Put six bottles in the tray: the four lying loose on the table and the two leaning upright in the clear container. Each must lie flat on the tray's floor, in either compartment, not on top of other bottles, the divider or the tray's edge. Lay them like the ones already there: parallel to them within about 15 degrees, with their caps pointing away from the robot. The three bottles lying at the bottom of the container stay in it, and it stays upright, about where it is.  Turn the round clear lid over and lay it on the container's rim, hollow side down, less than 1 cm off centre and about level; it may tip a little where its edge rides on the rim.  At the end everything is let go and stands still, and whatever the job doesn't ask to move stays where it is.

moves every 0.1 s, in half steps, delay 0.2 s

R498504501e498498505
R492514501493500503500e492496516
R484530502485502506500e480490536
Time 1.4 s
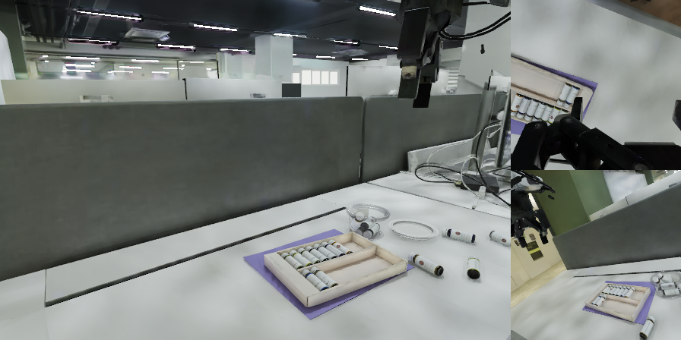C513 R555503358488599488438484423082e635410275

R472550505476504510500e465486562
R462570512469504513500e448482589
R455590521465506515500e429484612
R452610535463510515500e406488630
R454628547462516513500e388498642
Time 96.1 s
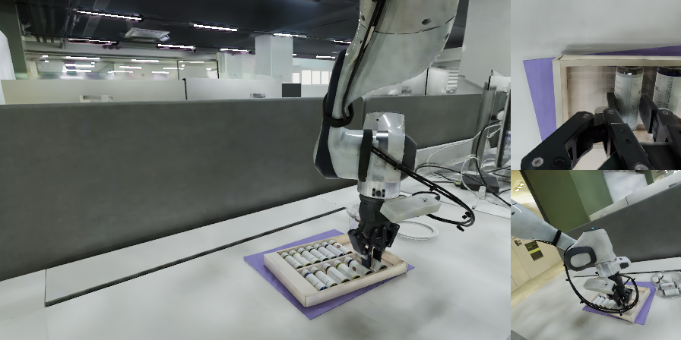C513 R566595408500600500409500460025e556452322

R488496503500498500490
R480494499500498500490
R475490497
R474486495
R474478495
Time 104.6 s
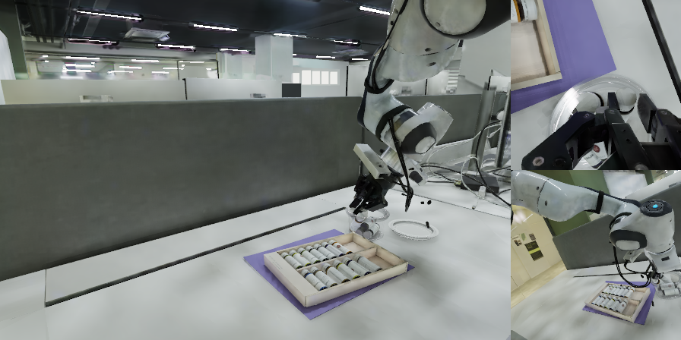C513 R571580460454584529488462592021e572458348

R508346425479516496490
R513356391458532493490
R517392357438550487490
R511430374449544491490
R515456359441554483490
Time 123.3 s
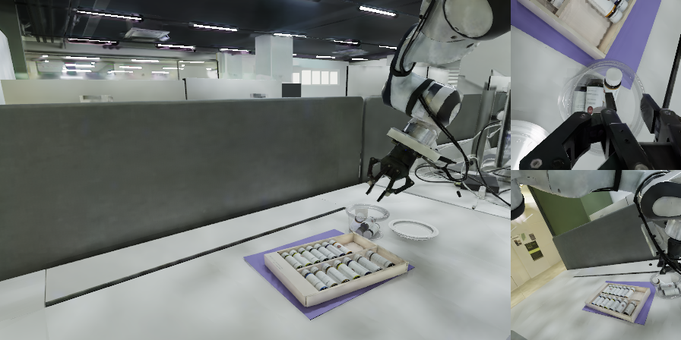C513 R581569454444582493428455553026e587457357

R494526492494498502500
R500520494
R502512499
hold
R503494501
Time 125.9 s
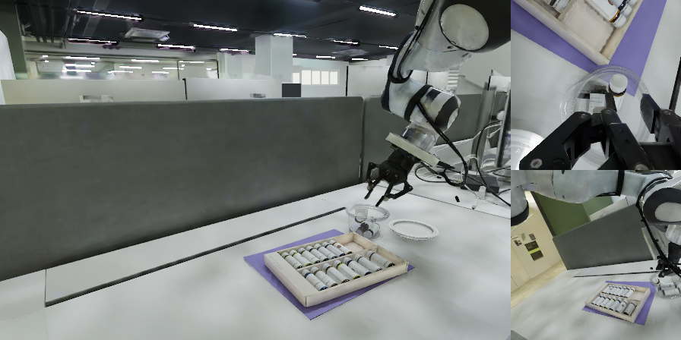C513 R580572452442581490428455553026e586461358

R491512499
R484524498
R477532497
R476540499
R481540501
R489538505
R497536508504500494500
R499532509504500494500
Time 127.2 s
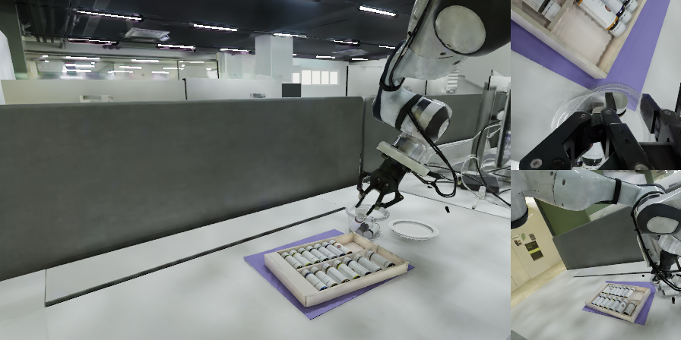C513 R573578450441580490429455553026e583462357

R503524512
R505522511
R505522511
R505522511
R505522511
R505520511
R504520509
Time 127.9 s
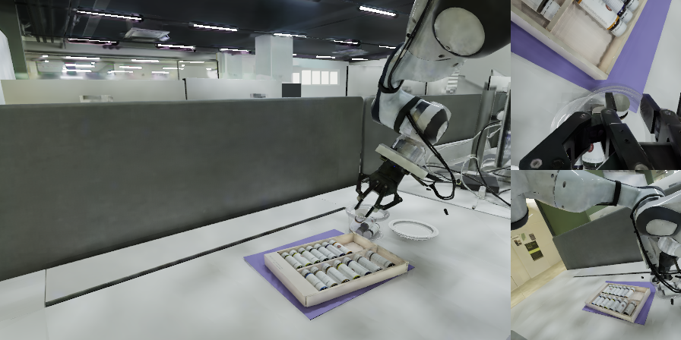C513 R572579450442581490429455554026e583463357

R502512506
R502502506
R502492504
R503490503
R505490502
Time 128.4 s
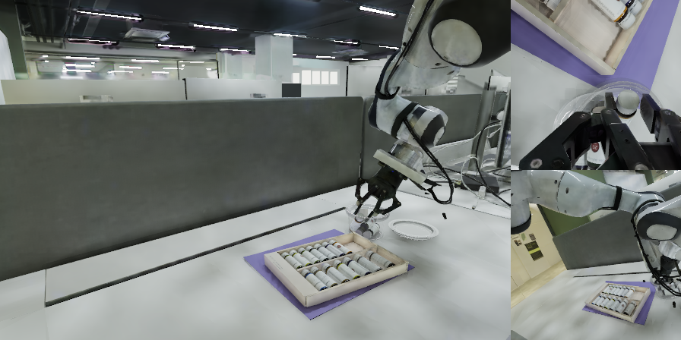C513 R573583451443582491427456553026e582466358

R504492498
R503494497
R500494496
R500494496
R498494496
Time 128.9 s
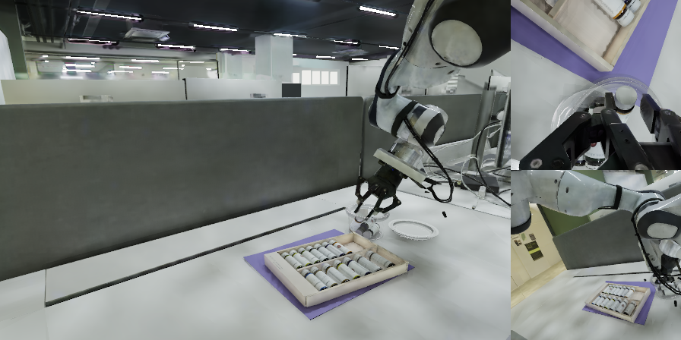C513 R573582452444582491427456552026e582466358

R498494496
R498496494
R498496494
R498496494
R498496496
R500496496
R501496497
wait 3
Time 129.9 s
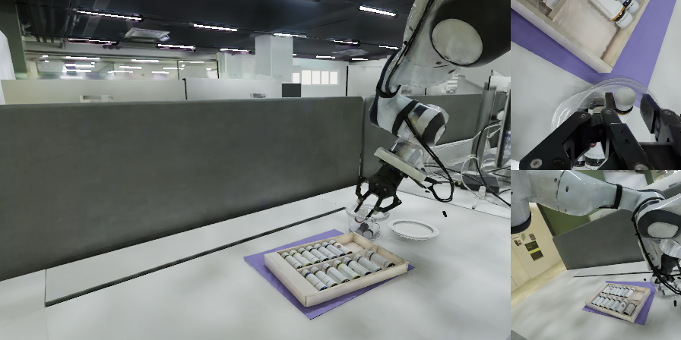C513 R573581451443582491428455553026e582465358

hold
hold
R499502498500500500473
R497502499500500500473
R497500499500500500476
R497500499500500500479
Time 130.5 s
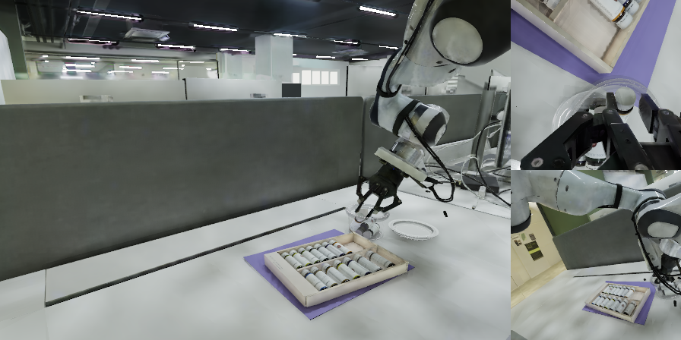C513 R573581451443582491428455553022e583465358

R497500499500500500479
R497500499500500500479
R501488497
R503474497
R510442494
R515416489
R524390486
R529374481
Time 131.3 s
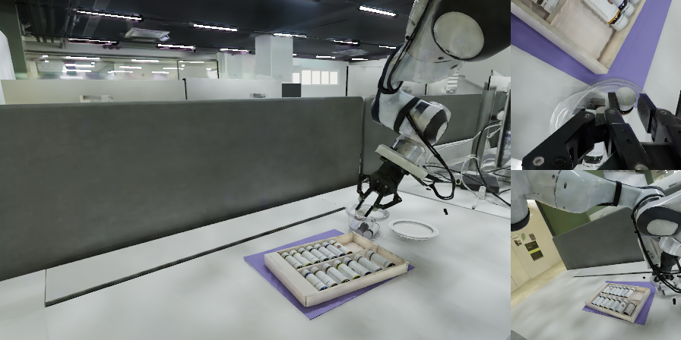C513 R573578451442581491428454553020e583462357

R536376461487514479490
R542386444475528461490
R542418424468548439490
R539446412468562422490
R544476408474574411490
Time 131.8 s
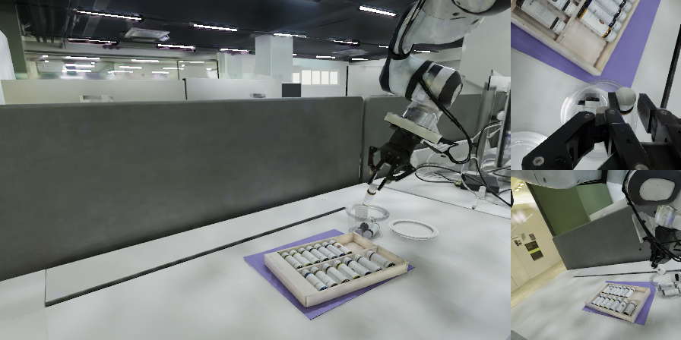C513 R581557447449586489428465559020e581450349

R550494412480578404490
R559500417490580402490
R570498428499580399490
R576500438511580396490
R578500444520578392490
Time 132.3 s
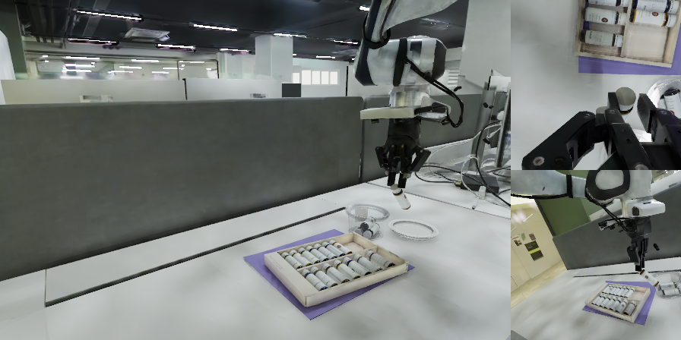C513 R586553426491598481454512588020e565446330

R573532452528570395490
R567560459532562398490
R561596475531548413490
R556620490531536424490
R546622507528524441490
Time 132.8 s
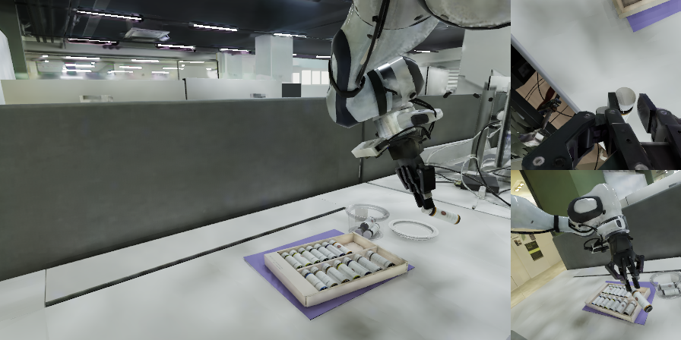C513 R596562409535591477509521597020e548462313

R533614521527516454490
R513588538523508471490
R499568546521502483490e501558517
R490546550518500491490e505524524
R485534547514500496490
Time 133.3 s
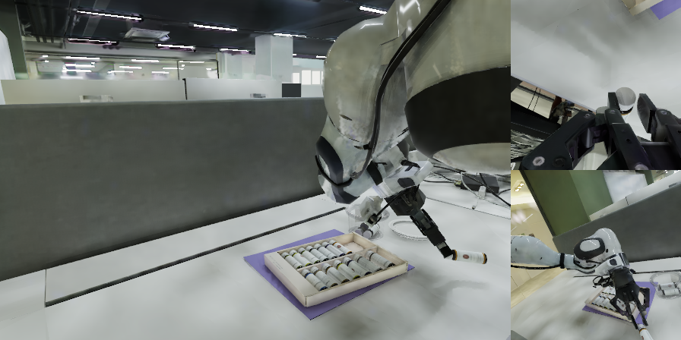C513 R605585402559578477528508596020e541485309

R487522547513500499490
R489520546510500498490
R487512542510498498490
R486506540510498498490e506494519
R488500540512498497490e504494516
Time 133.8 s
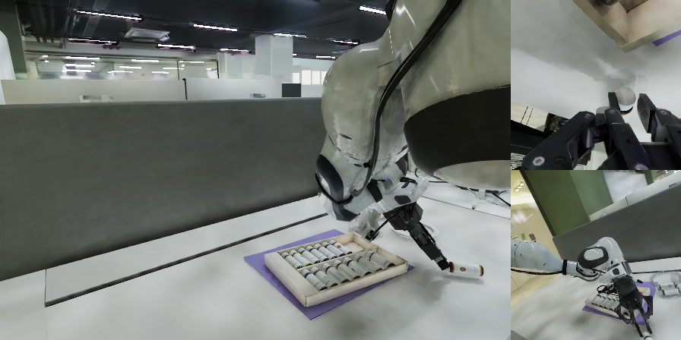C513 R605592403560577478529505596020e542489311

R487496538512498497490
R487494536510498498490
R487494536510498498490
R488494529506500500490
R491496519
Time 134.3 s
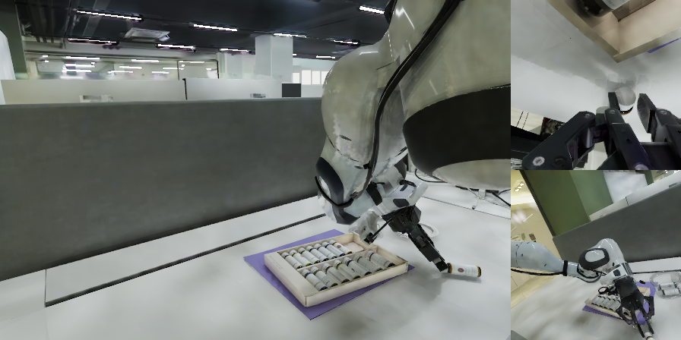C513 R604593405561577480528503596020e542489312

R496498510
hold
hold
R500502496
R500502496
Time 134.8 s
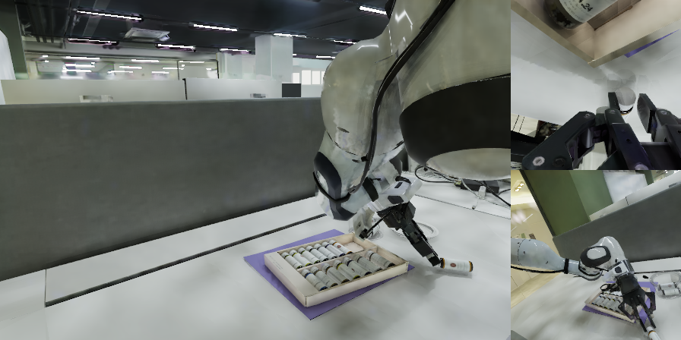C513 R603592408560578482528500596020e543488314

R500502496
hold
hold
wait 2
R502498499502500499532
R502498499502500499532
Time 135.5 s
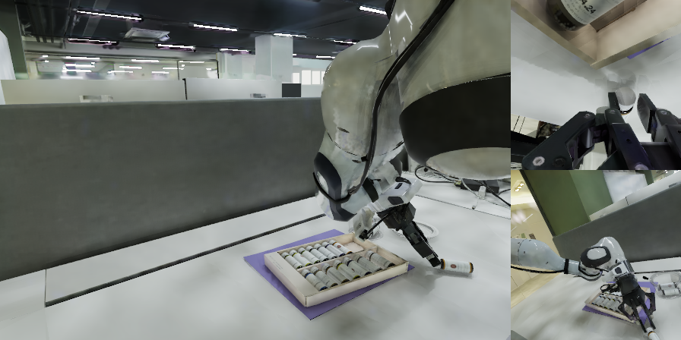C513 R603593408560578481528501596020e543488314

R502498499502500499532
R502496499502500499524
R494476500500498500516e501474497
R488456503500498500507e500462494
R487450501485474511500
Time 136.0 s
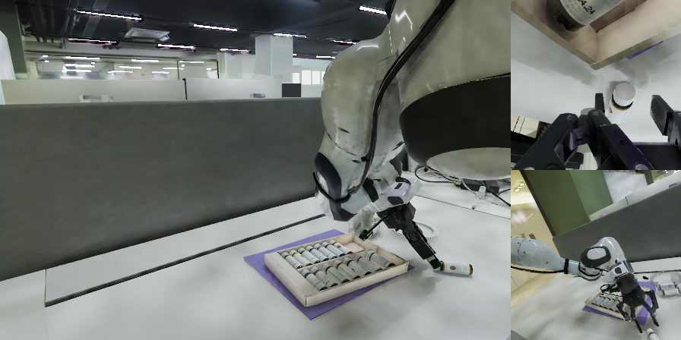C513 R603593408561578482528500596049e543487314

R488452498472450522500
R497466493457426533500
R507478486447414539500
R509490481444406543500
R509496481442404543500
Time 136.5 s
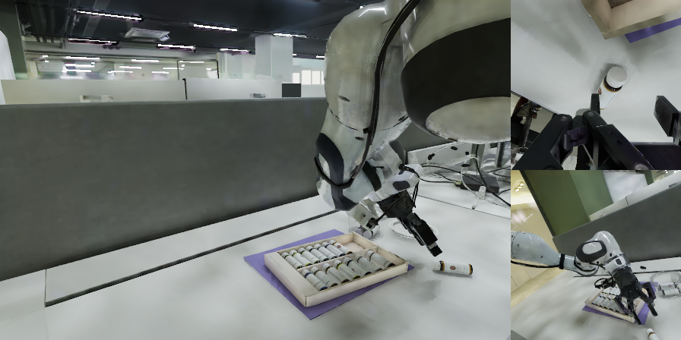C513 R602586410559580488502513599052e543479313

R508498484443400545500
R507498486445398544500
R504496490449396545500e564388551
R504494490453394543500e573390552
R504492490459392541500
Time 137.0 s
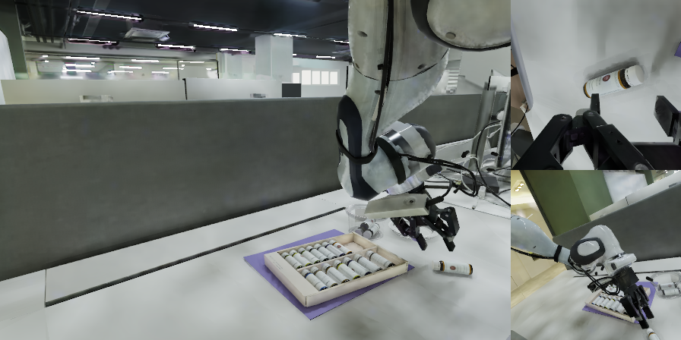C513 R605586408547588492441538571052e548463317

R504494490461390542500
R504494490465388541500
R507492491469388539500
R508488492474386537500
R510486494478386535500
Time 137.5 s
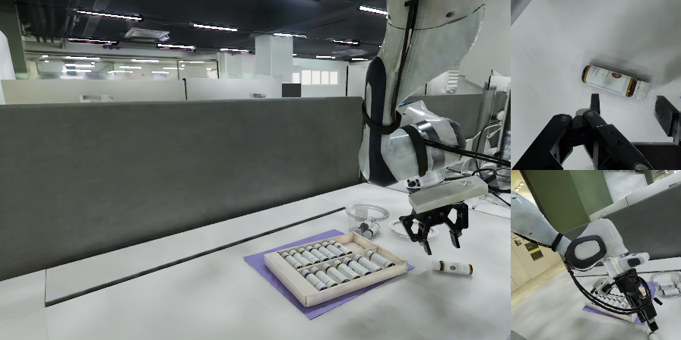C513 R606586407532595496405532504052e561447326

R512486493483384533500
R514486492487384531500
R516488491489384531500e621442532
R518488491491386530500e617452527
R518504492494402526500
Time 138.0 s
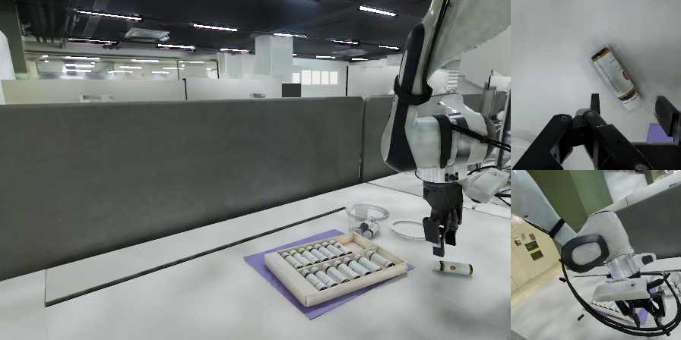C513 R607585407515599500425511435052e580434335

R517520493496418521500
R514542492497448514500
R511560491499472509500
R508568492500488504500
R511574495
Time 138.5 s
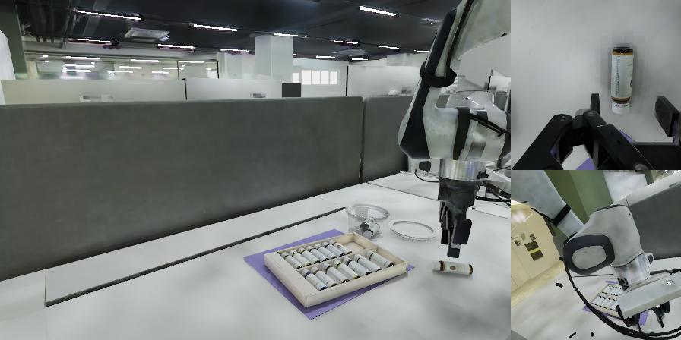C513 R609586406501600501469501405052e596430340

R513562499
R515548505
R516536507
R516526507
R515524505
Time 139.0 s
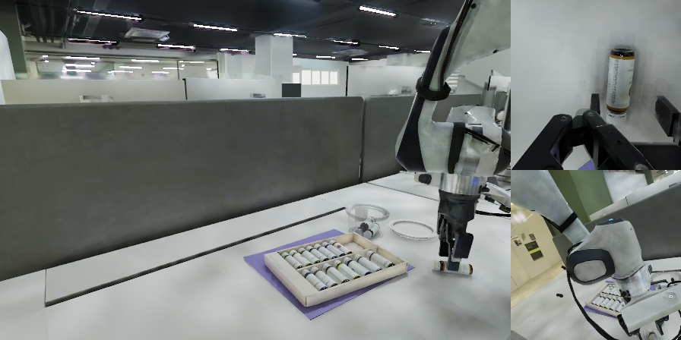C513 R608593405500600501473501404052e597433345

R514524503
R513522501
R509518501
R504510500
hold
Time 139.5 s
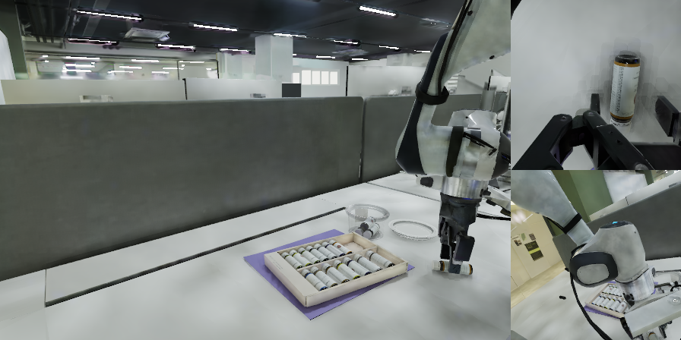C513 R610595405500600501472500404052e597435346

R496498502
R498494501
R500494500
R499496498
R499496498
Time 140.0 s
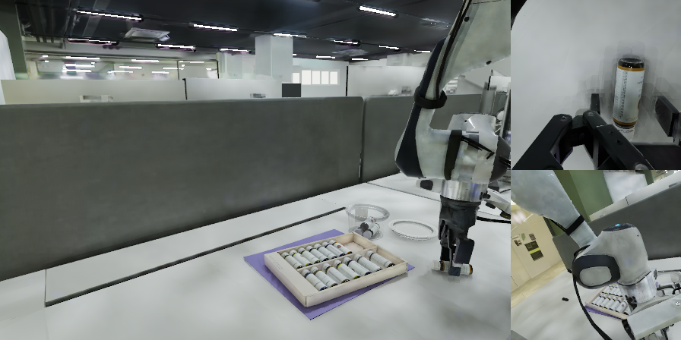C513 R610596406500600500472500404052e597436348

R501496497
R501496497
R499496498
R499496498
R499496498
R499496498
R499496498
R501496497
R500496496
R500498496
R500498496
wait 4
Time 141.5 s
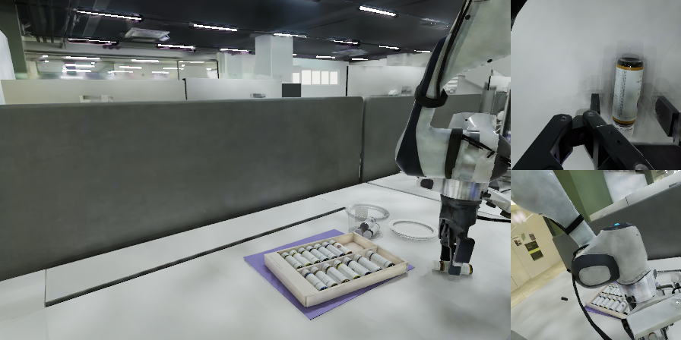C513 R610596405499600501472500404052e597436347

hold
R500500500500500500460
R500500500500500500460
R500500500500500500460
R500500500500500500460
R500500500500500500468
R500500500500500500476
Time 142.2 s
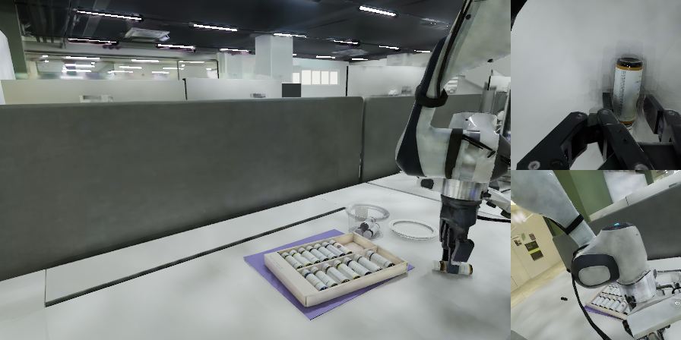C513 R610596405499600500472500404027e597436347

R500476500499500498477
R498452501499502498477
R473410509495514498490
R446376516491526499490
R399386533488550496490
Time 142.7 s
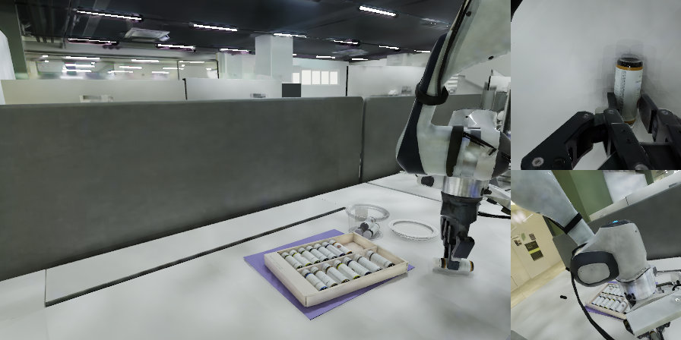C513 R611593406501600501472501404022e595434345

R363410546484568493490
R342452559482582488490
R341486572482588482490
R352518583480588473490
R364544591481586469490e380640545
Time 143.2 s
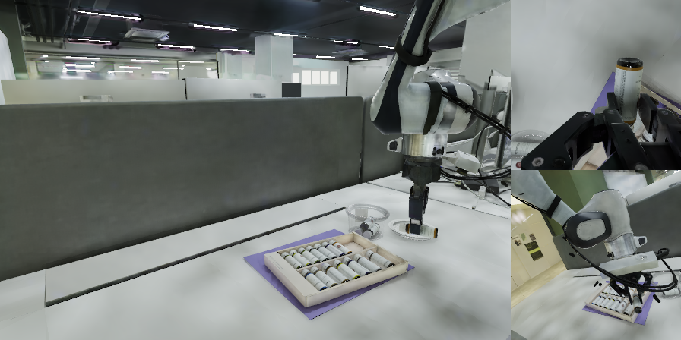C513 R591575411499600494444495417022e588427333

R403574584485566469490e396648556
R433598573489548474490
R465606558492530482490
R487602547495516487490
R497574534495510493490
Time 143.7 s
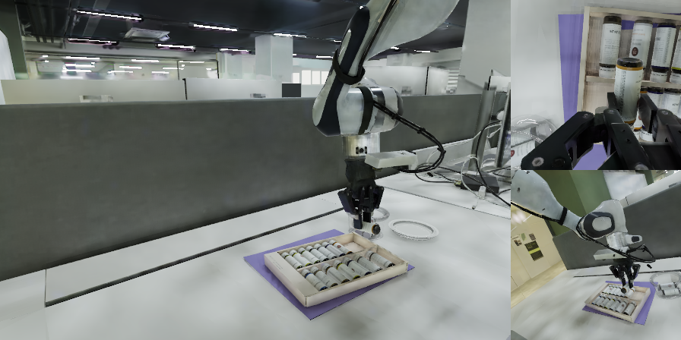C513 R564579423505599484411497454022e571444337

R499546524496506495490
R498526516496506500490
R496514512494504500490
R497512508494504500490
R499514507494504500490
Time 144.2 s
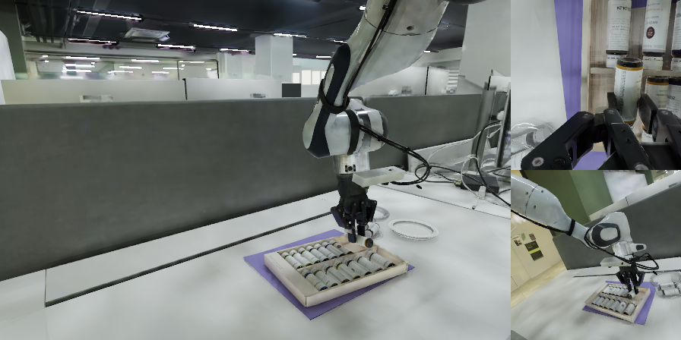C513 R563588427509598484409501458022e567454341

R499516507
R500514504
R499510503
R498504501
hold
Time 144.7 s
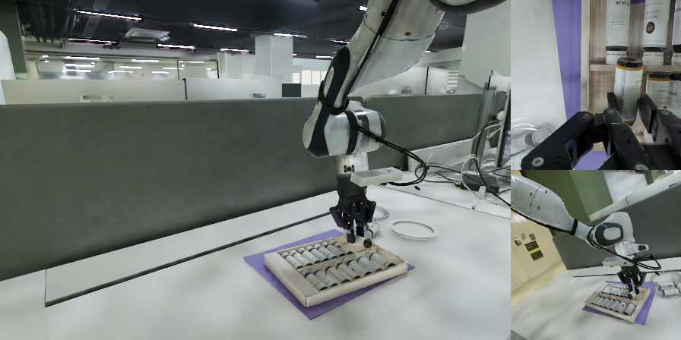C513 R563589428508598481409500460022e568456343

R499496498
R501494497
R503496497
R503496497
R503496497
R503496497
R503496497
R503496497
R503496497
R503496497
R503496497
R503496497
R503496497
R503496497
hold
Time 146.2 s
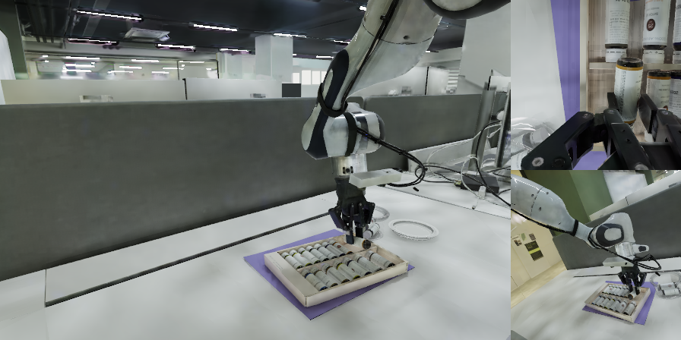C513 R562590428508598481409500459022e568457343

hold
hold
hold
hold
R496502510
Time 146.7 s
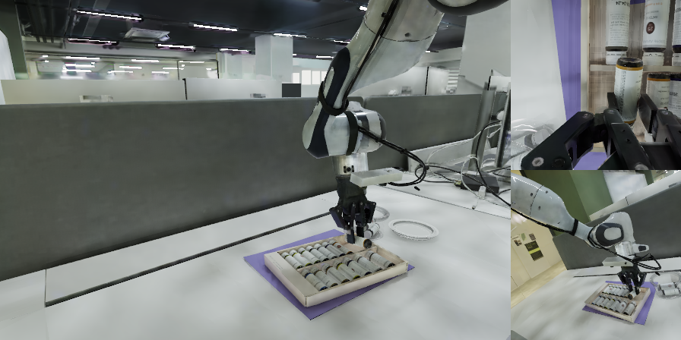C513 R563589428508598481409500460022e568456343

R492500523
R492502527503500501490
R491502530505502502490
R494508526510502502490
R495512526513502505490
R496516521518502508490
R495518513522502511490
R493520505521500513490
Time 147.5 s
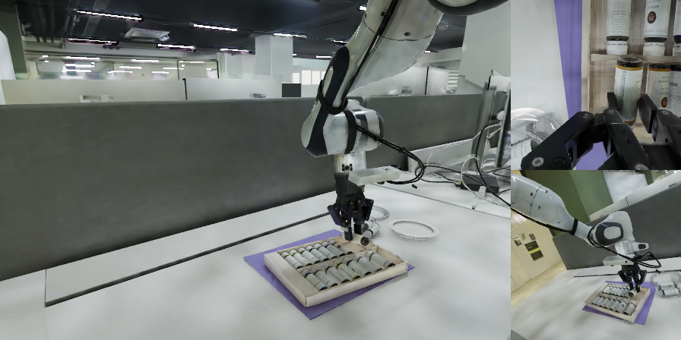C513 R562589431508598484409501459022e568456343

R491520499521500513490
R493518499518500512490
R495518498515498511490
R495518498511498511490
R494518500508498510490
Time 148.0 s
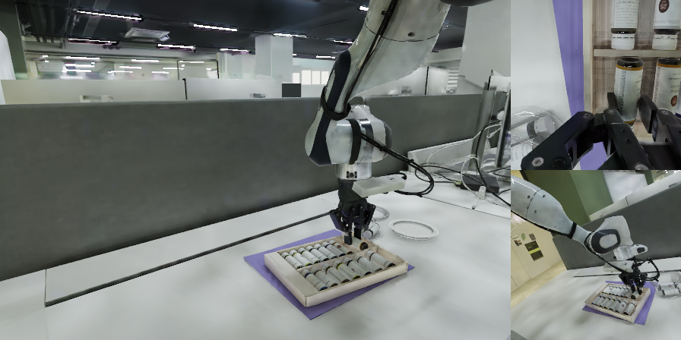C513 R562592431504600495408502461022e567455341

R496514500506498508490
R496510502505498507490
R496508502502500506490
R497508503502500506490
R497508503502500506490
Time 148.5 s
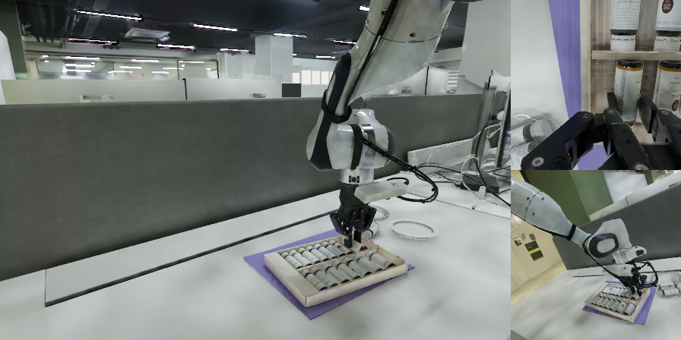C513 R562594431503600499408502460022e567455341

R497508503502500506490
R497506503
R499506503
R500502504
R500500504
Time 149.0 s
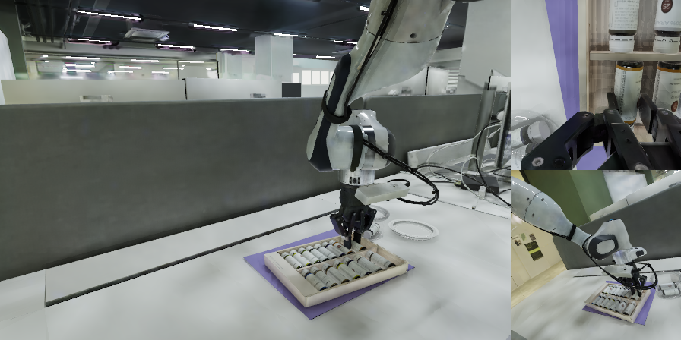C513 R561594431501600499408501460022e567455341

R500500504
R497498503
R497498503
R497498503
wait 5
R500500500500500500514
R500500500500500500507
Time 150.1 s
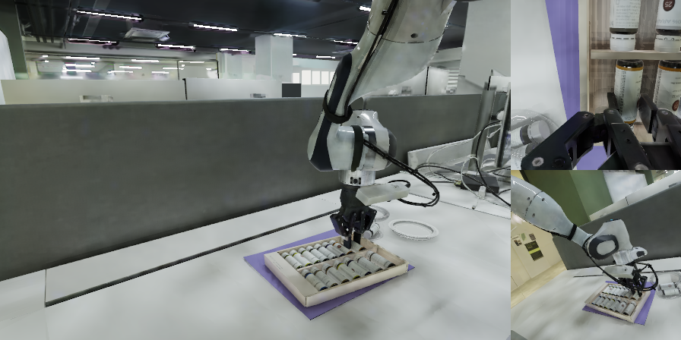C513 R561595431500600500408500460022e567455341

R500500500500500500507
hold
R502482499
R503464497
R506432498
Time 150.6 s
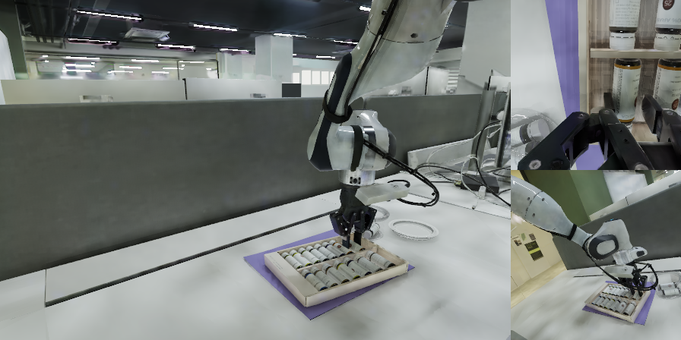C513 R561594431500600500408500460029e568454341

R513404495
R559396502497524497500
R600398506494550496500
R642430515492572497500
R665460523491586495500
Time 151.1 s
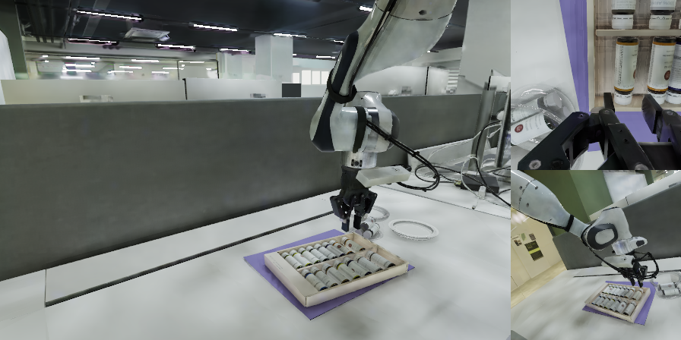C513 R563582436498600503406499465029e570449340

R672486528492592497500e519514529
R668500534493596499500
R665508542495596498500
R661514550494596496500
R645526553496590495500
